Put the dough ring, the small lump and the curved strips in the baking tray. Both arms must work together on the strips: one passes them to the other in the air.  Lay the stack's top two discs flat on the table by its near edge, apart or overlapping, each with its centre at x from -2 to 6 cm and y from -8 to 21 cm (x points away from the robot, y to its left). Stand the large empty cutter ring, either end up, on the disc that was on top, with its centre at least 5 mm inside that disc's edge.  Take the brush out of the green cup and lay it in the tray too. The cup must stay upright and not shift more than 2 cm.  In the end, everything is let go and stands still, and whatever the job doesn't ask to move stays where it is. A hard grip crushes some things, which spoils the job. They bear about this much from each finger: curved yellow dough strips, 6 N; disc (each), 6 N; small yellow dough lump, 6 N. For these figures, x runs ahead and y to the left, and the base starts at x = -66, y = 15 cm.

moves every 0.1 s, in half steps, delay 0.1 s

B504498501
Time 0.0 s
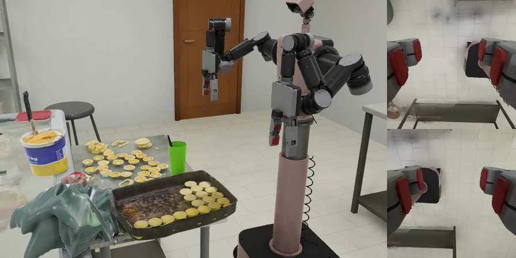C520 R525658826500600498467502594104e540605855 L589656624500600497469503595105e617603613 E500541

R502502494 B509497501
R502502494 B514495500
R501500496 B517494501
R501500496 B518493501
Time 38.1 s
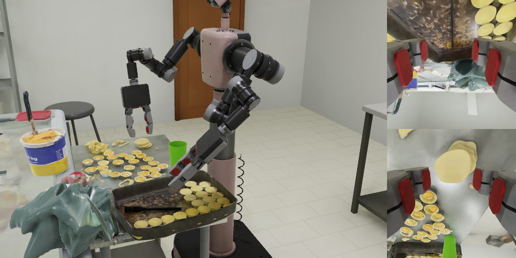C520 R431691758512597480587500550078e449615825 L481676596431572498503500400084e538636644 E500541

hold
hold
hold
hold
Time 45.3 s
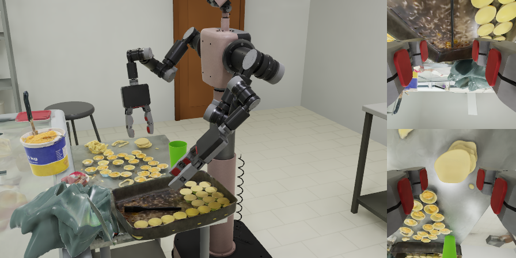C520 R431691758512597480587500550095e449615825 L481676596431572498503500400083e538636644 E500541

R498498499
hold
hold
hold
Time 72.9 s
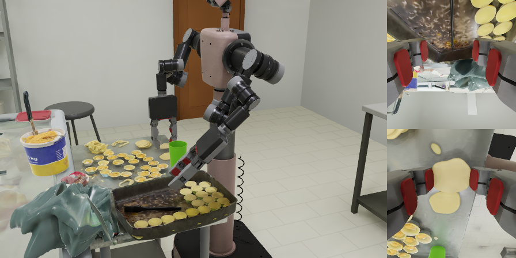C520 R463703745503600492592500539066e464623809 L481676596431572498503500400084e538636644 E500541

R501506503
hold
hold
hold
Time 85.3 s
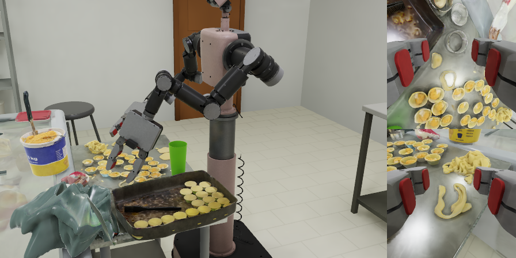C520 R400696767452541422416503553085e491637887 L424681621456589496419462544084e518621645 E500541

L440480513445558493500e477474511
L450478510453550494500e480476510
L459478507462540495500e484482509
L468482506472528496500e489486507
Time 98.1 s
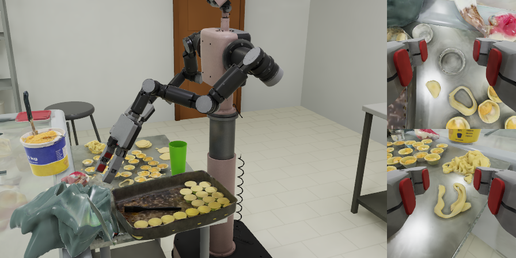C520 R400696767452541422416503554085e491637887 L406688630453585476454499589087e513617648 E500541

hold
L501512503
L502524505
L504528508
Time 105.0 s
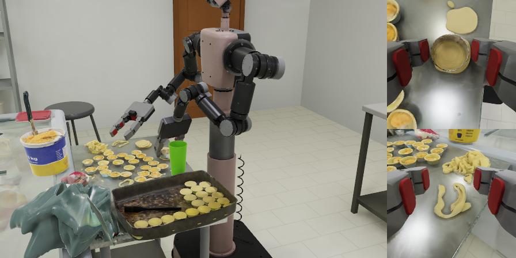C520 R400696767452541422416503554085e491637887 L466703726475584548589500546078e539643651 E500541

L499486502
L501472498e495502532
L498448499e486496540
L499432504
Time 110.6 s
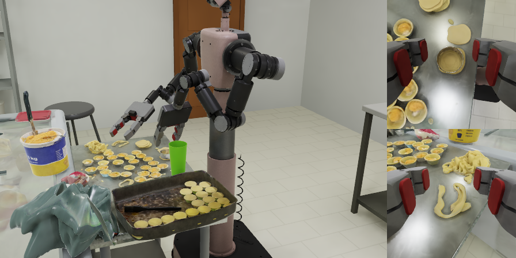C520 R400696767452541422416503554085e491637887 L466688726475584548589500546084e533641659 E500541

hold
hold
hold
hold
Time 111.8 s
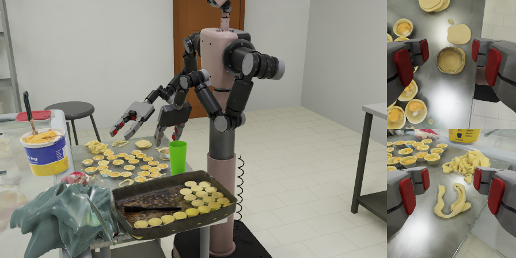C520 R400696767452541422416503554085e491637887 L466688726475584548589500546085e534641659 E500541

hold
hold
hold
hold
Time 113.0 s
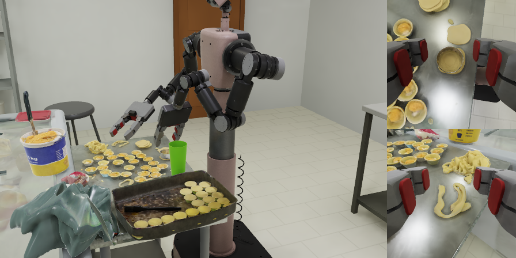C520 R400696767452541422416503554085e491637887 L466688726475584548589500546086e534641659 E500541

hold
hold
hold
hold
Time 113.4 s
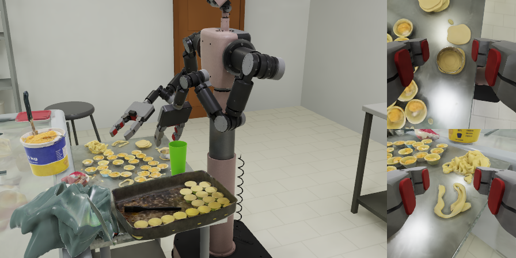C520 R400696767452541422416503554085e491637887 L466688726475584548589500546085e534641659 E500541

hold
hold
L490496492496502499500e483488500
L470482470490506499500e453466496
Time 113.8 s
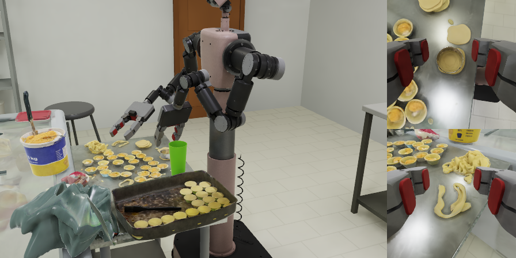C520 R400696767452541422416503554085e491637887 L466688725475585547589500546085e532639659 E500541

L451460451484512497500e425438495
L447438445484514497500e411414494
L456418457489516496500e418406497
L474418472491516497500e434412502
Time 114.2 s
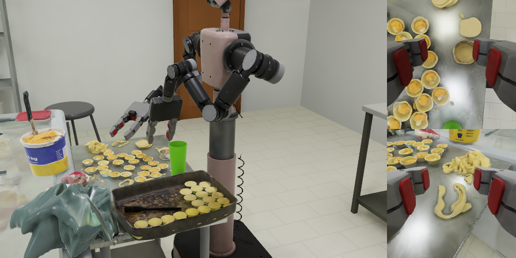C520 R400696767452541422416503553085e491637887 L458680716482590540592502538085e519628658 E500541

L488440487496510499500e461440503
L495474496e485474501
L498494499
hold
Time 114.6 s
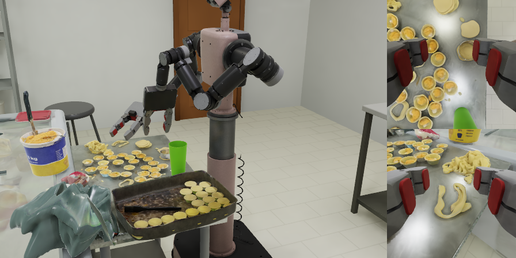C520 R400696767452541422416503554085e491637887 L455669714485591539595502532086e511617658 E500541

hold
hold
hold
hold
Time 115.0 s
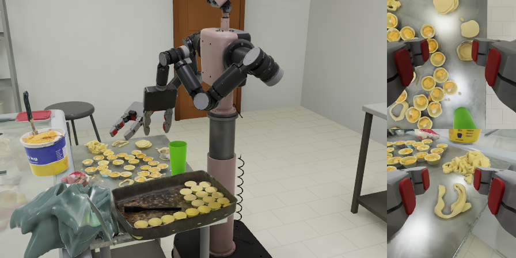C520 R400696767452541422416503554085e491637887 L455670714485591539595502532085e511617658 E500541

hold
hold
hold
hold
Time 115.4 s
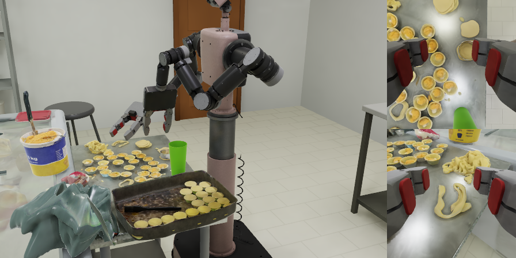C520 R400696767452541422416503554085e491637887 L455670714485591539595502532085e511617658 E500541

hold
hold
L500500500500500500505
hold
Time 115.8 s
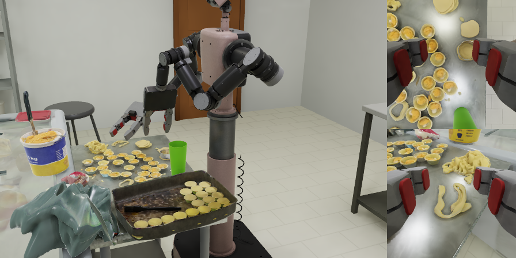C520 R400696767452541422416503554085e491637887 L455670714485591539595502532084e511617658 E500541

hold
hold
hold
hold
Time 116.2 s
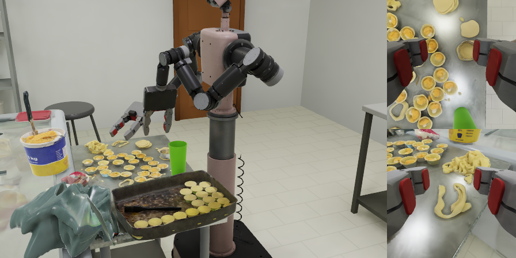C520 R400696767452541422416503554085e491637887 L455670714485591539595502532085e511617658 E500541

hold
hold
hold
hold
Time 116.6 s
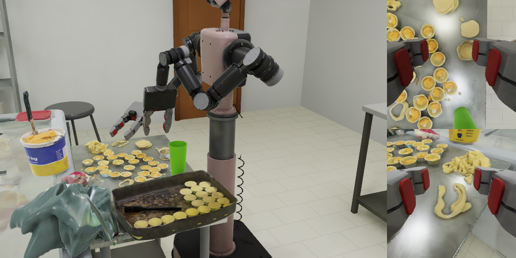C520 R400696767452541422416503554085e491637887 L455670714485591539595502532085e511617658 E500541

hold
hold
R498516499e499506491
R496546499499496502500e498514476
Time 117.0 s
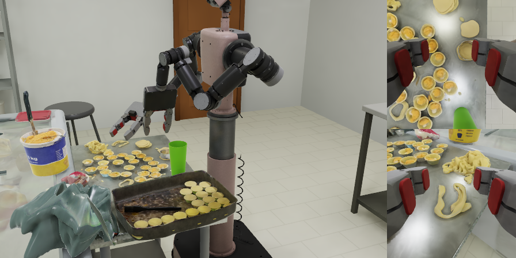C520 R400697767452541422415503553085e491637887 L455670714485591539595502532085e511617658 E500541

R496550501e494516475
R496524501e496508486
R498504499
hold
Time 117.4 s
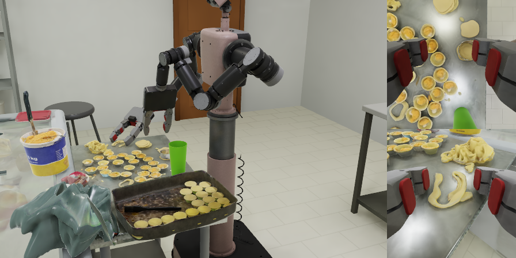C520 R399705767453541422415502552085e491639884 L455670714485591539595502532085e511617658 E500541

hold
hold
hold
hold
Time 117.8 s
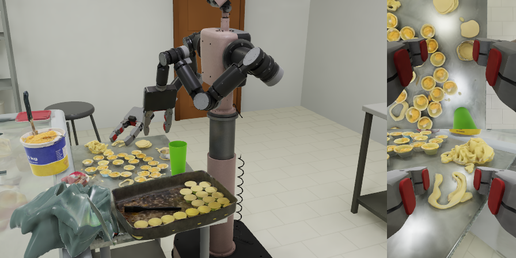C520 R399705767453541422415502552085e491639884 L455670714485591539595502532085e511617658 E500541

hold
hold
hold
hold
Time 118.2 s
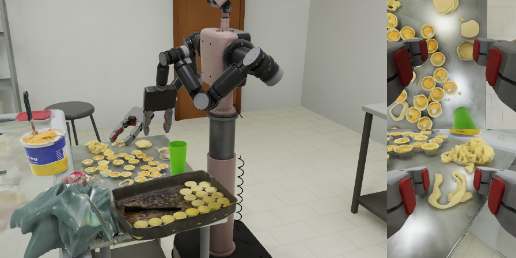C520 R399705767453541422415502552085e491639884 L455670714485591539595502532086e511617658 E500541

R500502500498498499500
R501504498
R498504499
R500502500 L500500500500500500505
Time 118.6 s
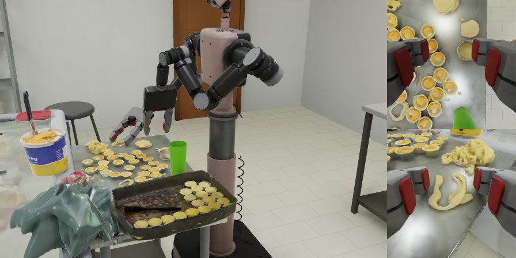C520 R399704767454540421414503551085e490639883 L455670714485591539595502532084e511617658 E500541

R500504500
R500504500
R500504500
R500504500
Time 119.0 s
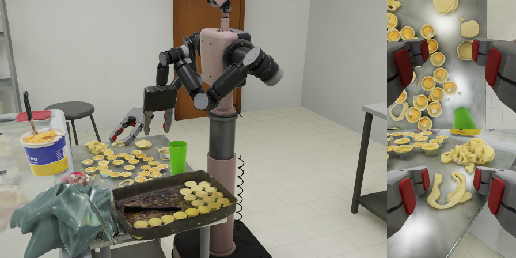C520 R398705767454540421414502551085e490639883 L455670714485591539595502532085e511617658 E500541

R500500500
hold
hold
hold
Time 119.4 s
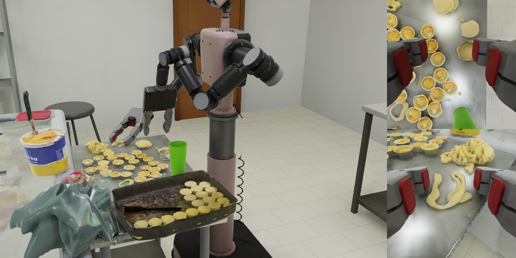C520 R398705767454540421414502551085e490639883 L455670714485591539595502532085e511617658 E500541

hold
R500502500500500500489
R500502500500502500489
R500502500500502500495
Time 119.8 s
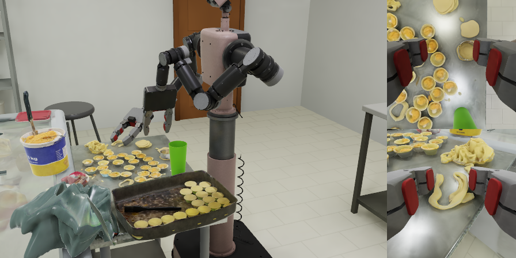C520 R398705767453540421414502552069e490639883 L455670714485591539595502532086e511617658 E500541

R500502500500500500492
R500502500500500500491
R500500500500500500493
hold
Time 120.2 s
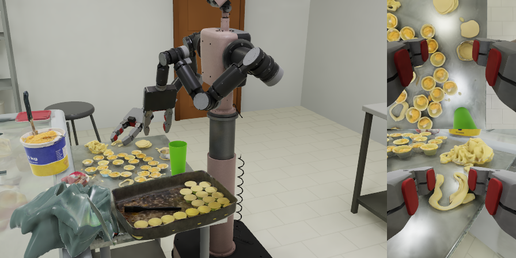C520 R398705767453540421415503552057e490640882 L455670714485591539595502532086e511617658 E500541

R500500500500500500505
hold
hold
R494482498
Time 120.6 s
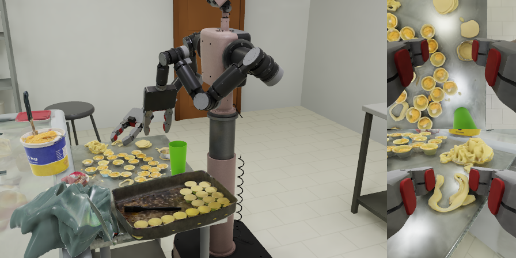C520 R398705767453540421415503552058e490640883 L455670714485591539595502532085e511617658 E500541

R487466495
R491434497
R494408498
R498394499
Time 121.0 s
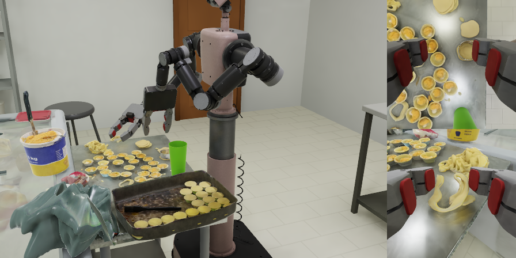C520 R396696767453540421415503553058e487636887 L455670714485591539595502532085e511617658 E500541

R498392499
R499394497
R499398497
R498424499
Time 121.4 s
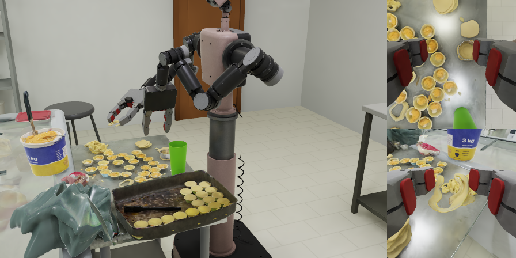C520 R396674767453540421415503552058e480625896 L455670714485591539595502532085e511617658 E500541

R500448500
R500476500e481472510
R500494500e488484504
hold
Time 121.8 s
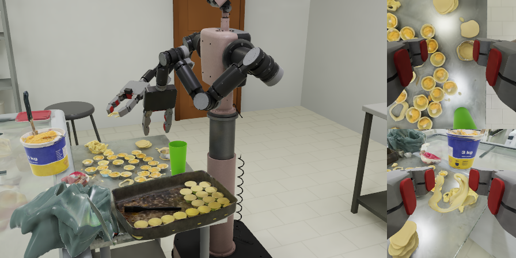C520 R396664766453539421415504552058e476618899 L455670714485591539595502532086e511617658 E500541

hold
hold
hold
hold
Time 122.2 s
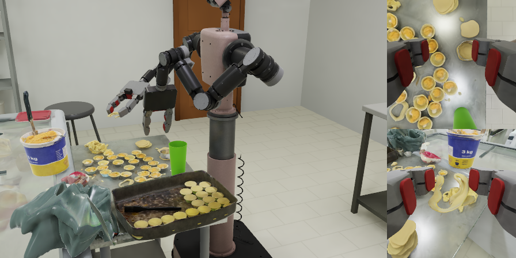C520 R396664766453540421415503552058e475617899 L455670714485591539595502532085e511617658 E500541

hold
hold
hold
hold
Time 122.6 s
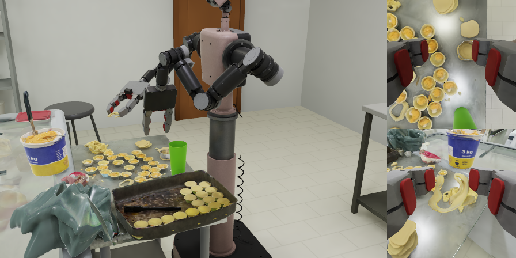C520 R396664766453540421415503552058e475617899 L455670714485591539595502532086e511617658 E500541

hold
hold
hold
hold
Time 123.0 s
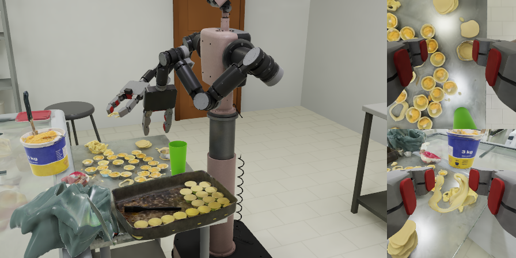C520 R396664766453540421415503552058e475617899 L455670714485591539595502532085e511617658 E500541

R509504493500496500500
R517508487500490500500
R514506490502492501500
R513506492502494501500
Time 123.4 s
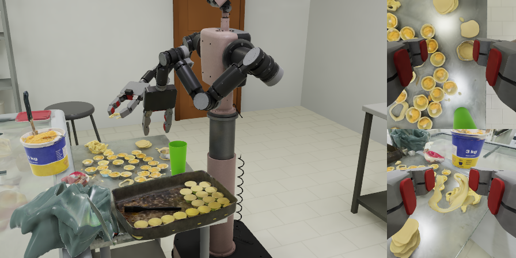C520 R398665765456540419413503549058e474616899 L455670714485591539595502532085e511617658 E500541

R520508486500490500500
R520510484500488500500
R518510485500490500500
R517508487500490500500
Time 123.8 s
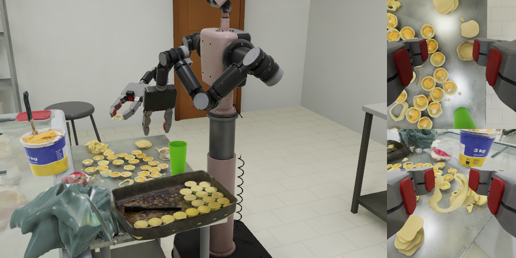C520 R402667762462540417410503542058e472615899 L455670714485591539595502532086e511617658 E500541

R520508486500490500500
R520510486500490500500
R520510484500488500500
R520508484502488501500
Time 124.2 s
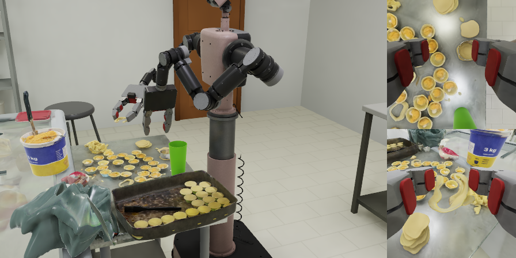C520 R406669759469540414406503535058e470614898 L455670714485591539595502532085e511617658 E500541

R520508486500488500500
R520508486500488500500
R515508488500492500500
R515506486499492502500
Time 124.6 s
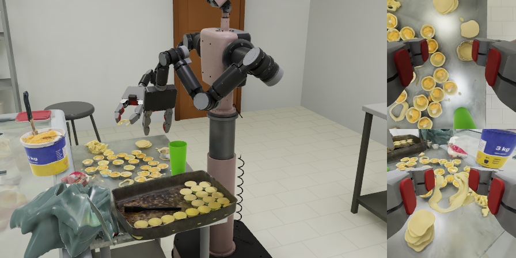C520 R410671756476541412404503527058e466613896 L455670714485591539595502532085e511617658 E500541

R520508486500490500500
R520510484500488500500
R520510484500488500500
R520508484500490500500
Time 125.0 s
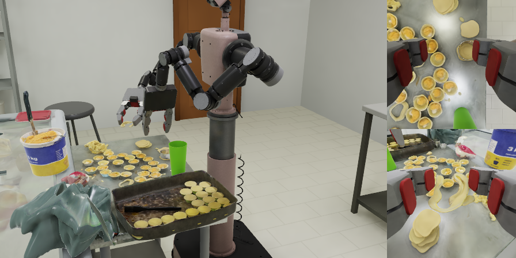C520 R415673753483541410402503520058e463612894 L455670714485591539595502532084e511617658 E500541

R519508483499490502500
R515506486499490502500
R515506486500490500500
R518508485502490501500
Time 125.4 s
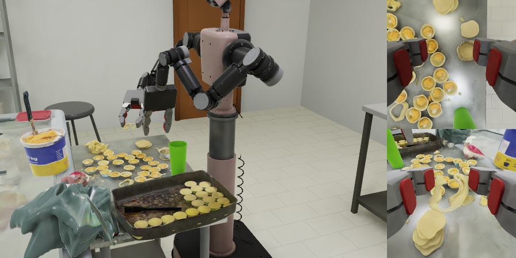C520 R419675750490540409401503512058e460613891 L455670714485591539595502532086e511617658 E500541

R520508484500488500500
R520508484500488500500e496518480
R519508483500490500500e498522480
R519508483499490502500
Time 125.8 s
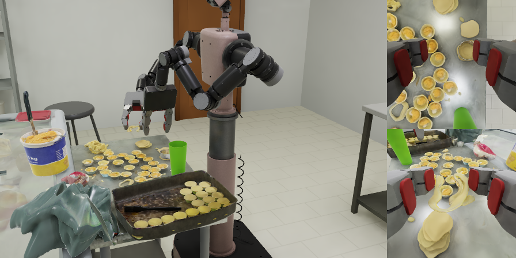C520 R423677746498541409400503504058e458614887 L455670714485591539595502532086e511617658 E500541

R515506486500490500500
R517506487500490500500
R518508485500490500500e497518478
R520510484500488500500e498522474
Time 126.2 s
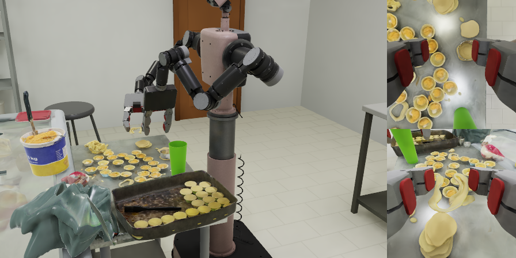C520 R427679744505541409400503496058e456615884 L455670714485591539595502532085e511617658 E500541

R519508483499488502500
R521508482499490502500
R521508482500490500500
R518506485500490500500
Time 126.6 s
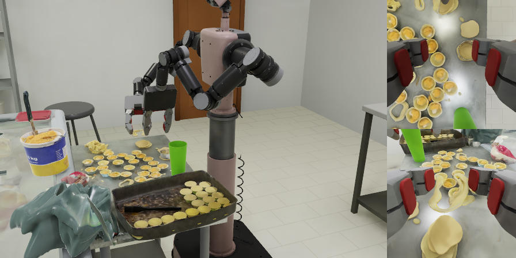C520 R431680740511541409401503489058e455619878 L455670714485591539595502532086e511617658 E500541

R515506486500490500500e500518475
R518506485500490500500e502522471
R519506481500490500500
R523506483500490500500
